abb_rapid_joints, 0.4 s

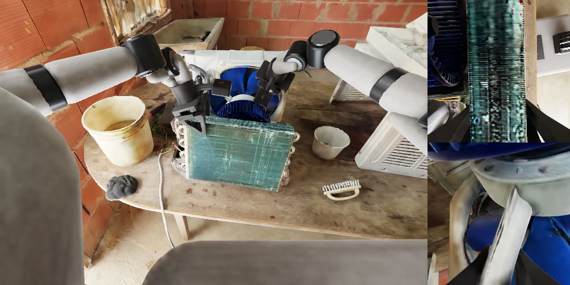R joints -51 25 -36 -75 -60 -30 -64, 680 -110 228, 46 5 -88, 42 87 27, 23. L joints -56 51 -51 -110 8 31 -77, 488 94 242, -13 -37 -92, -98 17 7, 43. Torso joints 664. Base. Camera 60 59 612, 70 2 -71, 0 -100 -2
T_ROB_R: MoveAbsJ [-51.4,24.6,-36.5,-75.1,-59.9,-30.0,-64.0], vmax, fine, tool0;
T_ROB_R: g_MoveTo 23.3;
T_ROB_L: MoveAbsJ [-56.1,51.2,-51.4,-109.5,8.2,31.4,-77.0], vmax, fine, tool0;
T_ROB_L: g_MoveTo 43.5;
Set_torso [664.2];
Set_base [0.0,0.0,0.0];

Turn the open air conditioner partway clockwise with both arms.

T_ROB_R: MoveAbsJ [-51.6,26.2,-36.6,-74.5,-60.5,-29.5,-65.0], vmax, fine, tool0;
T_ROB_R: g_MoveTo 0.0;
T_ROB_L: MoveAbsJ [-57.9,52.1,-49.9,-108.8,7.4,31.4,-76.8], vmax, fine, tool0;
T_ROB_L: g_MoveTo 0.0;
Set_base [-1.0,20.6,-1.6];
